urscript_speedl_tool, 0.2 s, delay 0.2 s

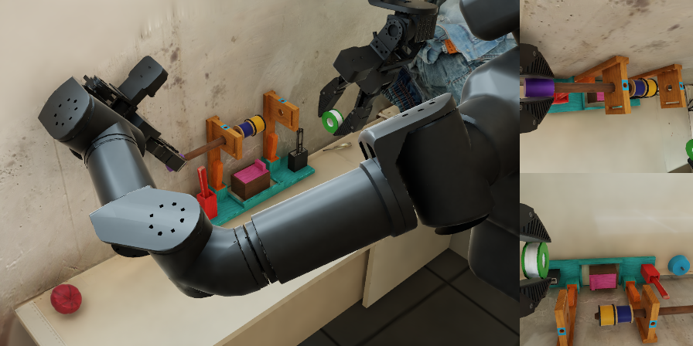R 140 692 1057, -39 90 22, -57 -42 71, 43. L -155 715 967, 38 78 50, 65 16 -74, 23. Camera 904, 0 61 79, 100 0 0

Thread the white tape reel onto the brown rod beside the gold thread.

speedl(in_tool([0.071, 0.130, 0.031, -0.08, 0.00, -0.06]), a=5) # right
rq_move(201) # right
speedl(in_tool([0.000, 0.000, 0.000, 0.00, 0.00, 0.00]), a=5) # left
rq_move(250) # left
